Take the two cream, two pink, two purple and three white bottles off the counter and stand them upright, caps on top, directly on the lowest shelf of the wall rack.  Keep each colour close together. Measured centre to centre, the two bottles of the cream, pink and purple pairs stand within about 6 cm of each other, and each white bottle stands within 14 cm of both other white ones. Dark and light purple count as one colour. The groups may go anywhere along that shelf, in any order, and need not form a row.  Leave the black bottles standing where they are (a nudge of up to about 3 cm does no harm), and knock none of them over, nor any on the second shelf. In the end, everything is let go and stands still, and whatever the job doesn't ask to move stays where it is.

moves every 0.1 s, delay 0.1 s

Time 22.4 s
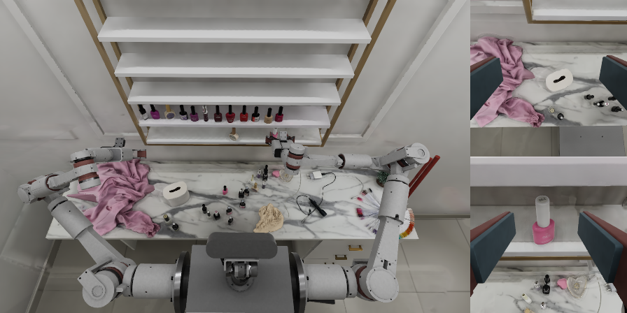C556 R551719426502551586600500498057e636680364 L410702389503582557600497499078e340690344

R499487483e499482494
R499495497
hold
hold
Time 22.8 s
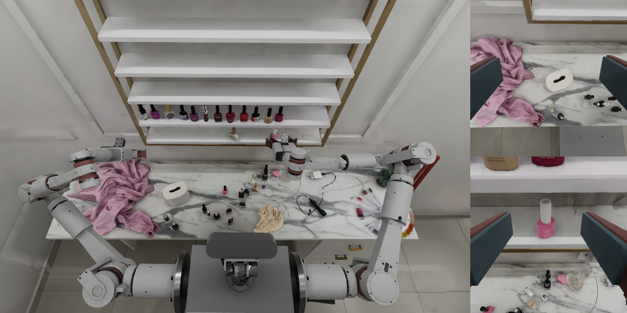C556 R550714420501550586600500498060e635674362 L410702389503582557600497499078e340690344

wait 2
R496508502e497503502
R484530508499499500500e486512510
R469559514498499500500e471524518
R457587515497498499500e456536524
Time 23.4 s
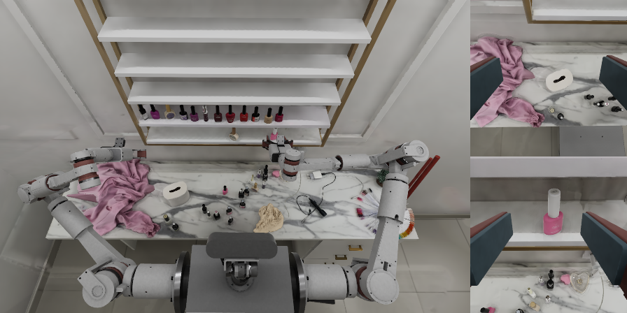C556 R546723422501551586600501498060e630678365 L410702389503582557600497499078e340690344

R447606509497495497500e446546524
R440616498498492497500e439553520
R436618485500488498500e436556514
R434611472501485499500e437555506
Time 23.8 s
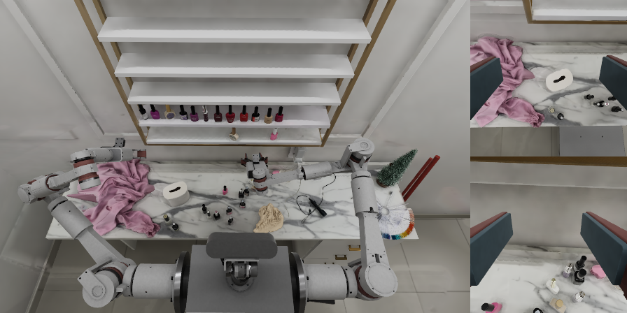C556 R523766426495552585600499507060e608696374 L410702389503582557600497499078e340690344

R436597464501484500500e440551499
R442578460501484500500e448543494
R454556464501487501500e460533492
R472532476501492501500e476519494
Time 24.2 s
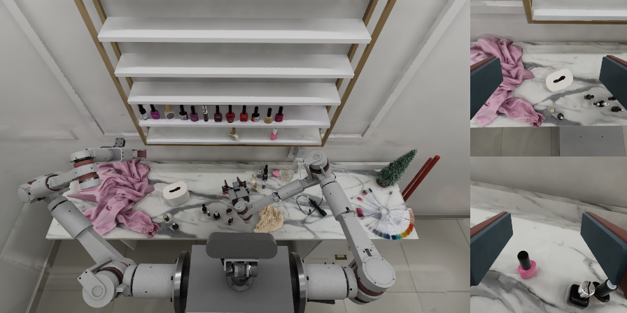C556 R497803413476550583596500528060e586715375 L410702389503582557600497499078e340690344

R490513490501496500500e490507497
R498502498
hold
hold
